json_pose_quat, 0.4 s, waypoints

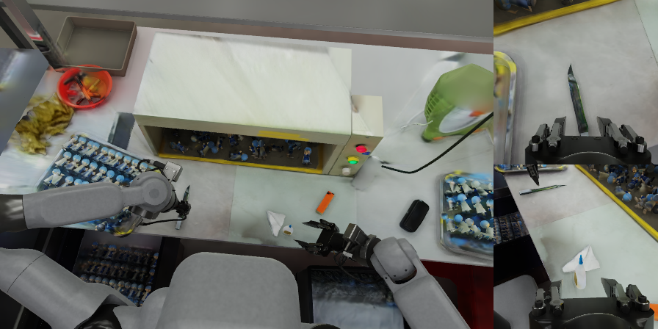R 293 -198 70, 30 64 -71, 91 -42 0, 55. L 343 172 44, 16 -6 -98, -31 -95 1, 44. Camera 51 -46 1124, 39 2 -92, 9 -100 1
{"right": {"position": [0.293, -0.198, 0.070], "rotation": [0.204, -0.779, -0.498, -0.322], "gripper": 0.055}, "left": {"position": [0.343, 0.172, 0.044], "rotation": [0.017, 0.984, -0.157, 0.086], "gripper": 0.044}}

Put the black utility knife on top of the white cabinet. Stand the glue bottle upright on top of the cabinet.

{"right": {"position": [0.306, -0.167, 0.031], "rotation": [0.204, -0.778, -0.500, -0.321], "gripper": 0.054}, "left": {"position": [0.351, 0.170, 0.015], "rotation": [0.014, 0.985, -0.149, 0.081]}}
